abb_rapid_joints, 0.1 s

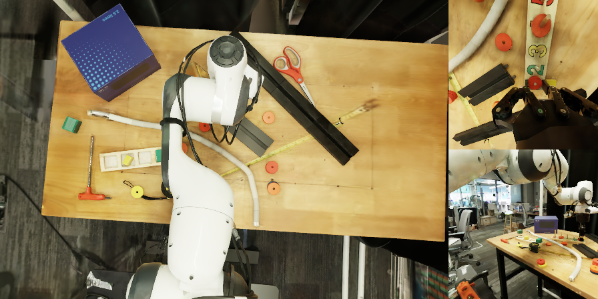R joints -4 60 3 -56 -4 116 63, 785 -32 25, 0 0 -100, 90 43 0, 36. Camera 547 -51 1023, 6 1 -100, 12 -99 0
MoveAbsJ [-3.8,59.7,2.9,-56.5,-3.8,116.5,63.5], vmax, fine, tool0;
g_MoveTo 35.5;

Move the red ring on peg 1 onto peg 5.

MoveAbsJ [-3.7,57.0,3.0,-57.2,-3.6,114.6,63.5], vmax, fine, tool0;
g_MoveTo 0.0;
